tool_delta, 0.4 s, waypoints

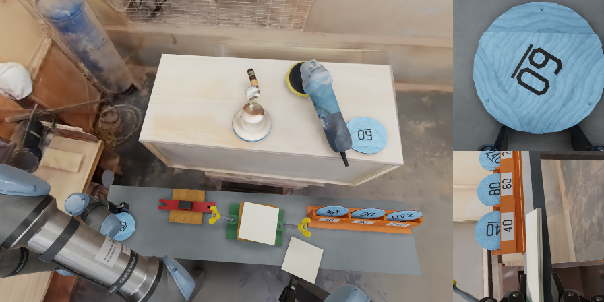R 236 1101 -160, 49 11 87, -6 99 -9, 28. L -531 1100 118, 1 100 0, -95 1 -32, 66. Camera 1770, -3 94 35, 100 3 0

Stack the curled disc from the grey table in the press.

L532512500500500500501
